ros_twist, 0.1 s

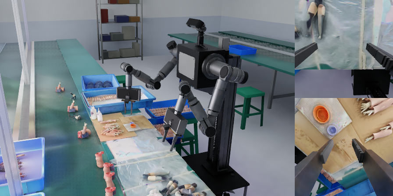R 437 -167 89, 4 1 -100, 83 -55 3, 37. L 389 397 125, 28 -2 -96, 0 -100 2, 92. Camera 943 1614 869, -32 -88 -34, -94 34 0

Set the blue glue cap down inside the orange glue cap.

right_twist: {linear: {x: -0.042, y: 0.085, z: -0.050}, angular: {x: -0.07, y: 0.18, z: 0.16}}
right_gripper: {position: 0.037}
left_twist: {linear: {x: 0.000, y: 0.000, z: 0.000}, angular: {x: 0.00, y: 0.00, z: 0.00}}
left_gripper: {position: 0.092}
